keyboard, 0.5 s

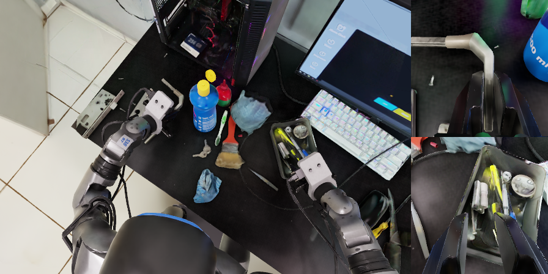R 218 666 102, -27 68 67, 86 -14 49, 23. L -104 708 267, 53 61 59, 73 3 -69, 8. Camera 753, -2 97 25, 100 2 0

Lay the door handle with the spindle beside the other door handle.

R> a20 f16 s45 k7 q10 j2 x1 L> a14 f6 s109 e19 x8
